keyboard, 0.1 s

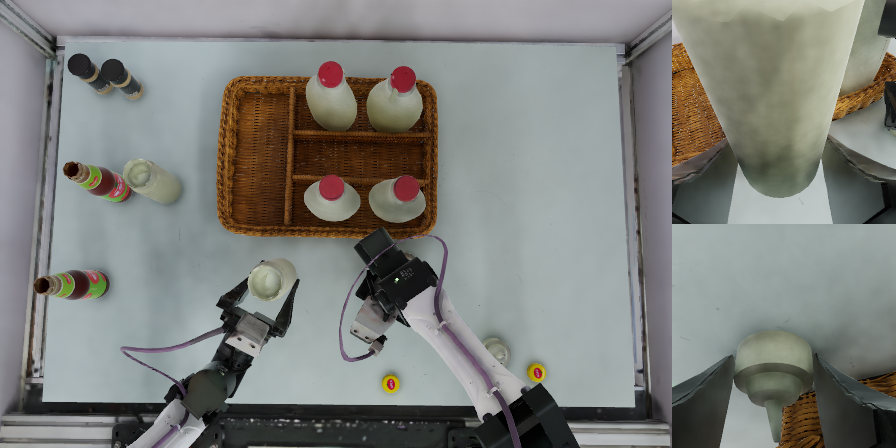R 124 992 19, 2 100 -1, -87 2 50, 56. L -96 868 6, 46 -5 88, 89 3 -46, 58. Camera 1008, 0 99 11, 100 0 0

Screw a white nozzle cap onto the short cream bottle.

R> d1 r12 s3 x13 L> d7 f4 s3 e3 x18
